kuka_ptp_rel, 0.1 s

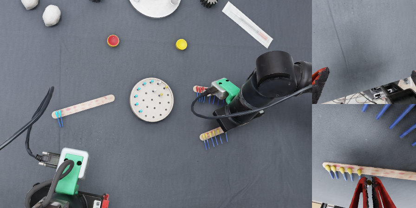R joints 15 150 -75 -5 -89 56, 308 -154 27, -37 -1 -93, 34 -93 -13, 4. L joints -14 125 -19 38 86 -91, 198 193 122, 11 -23 -97, -23 -95 20, 99. Camera 300 191 719, 9 -24 -97, -3 -97 24

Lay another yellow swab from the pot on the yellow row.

R: PTP_REL {A1 -0.11, A2 0.05, A3 -0.18, A4 -0.12, A5 0.07, A6 -0.14}
R: GRIP(0.0)
